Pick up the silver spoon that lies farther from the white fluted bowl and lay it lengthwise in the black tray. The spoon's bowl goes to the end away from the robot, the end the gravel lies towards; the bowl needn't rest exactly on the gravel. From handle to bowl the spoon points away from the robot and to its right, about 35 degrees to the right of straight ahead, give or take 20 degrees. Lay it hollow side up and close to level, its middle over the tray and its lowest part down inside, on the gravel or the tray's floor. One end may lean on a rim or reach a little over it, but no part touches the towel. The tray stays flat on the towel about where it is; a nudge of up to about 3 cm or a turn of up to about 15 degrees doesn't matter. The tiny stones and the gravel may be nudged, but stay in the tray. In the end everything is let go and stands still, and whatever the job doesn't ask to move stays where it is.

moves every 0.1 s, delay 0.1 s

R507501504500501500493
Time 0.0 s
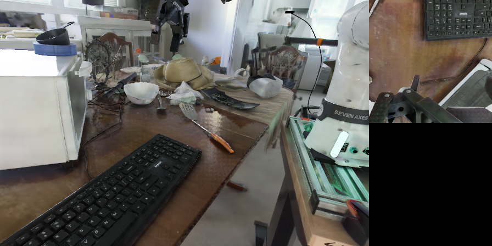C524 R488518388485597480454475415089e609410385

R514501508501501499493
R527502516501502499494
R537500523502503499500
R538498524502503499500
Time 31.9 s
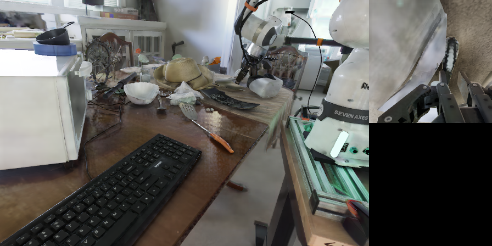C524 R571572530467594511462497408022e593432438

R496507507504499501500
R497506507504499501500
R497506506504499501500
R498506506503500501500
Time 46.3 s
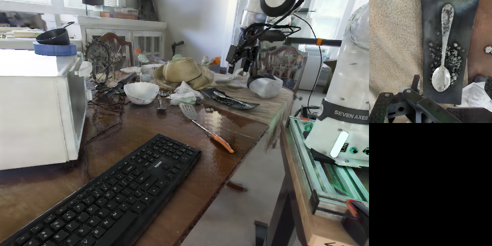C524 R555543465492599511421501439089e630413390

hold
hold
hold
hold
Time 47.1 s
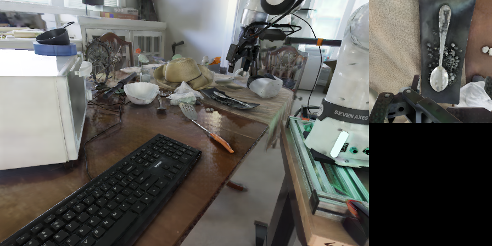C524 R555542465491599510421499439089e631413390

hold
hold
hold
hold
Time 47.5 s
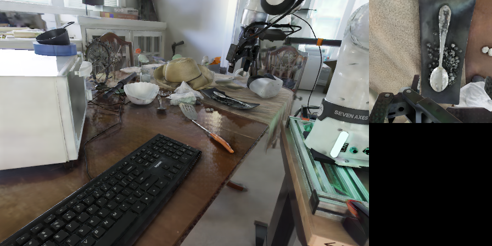C524 R555543465491599510421499439089e631413390

hold
hold
hold
hold
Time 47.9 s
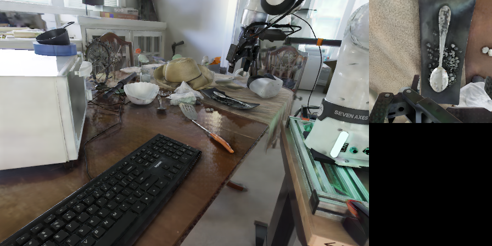C524 R555543464491599510421499439089e631413390

done
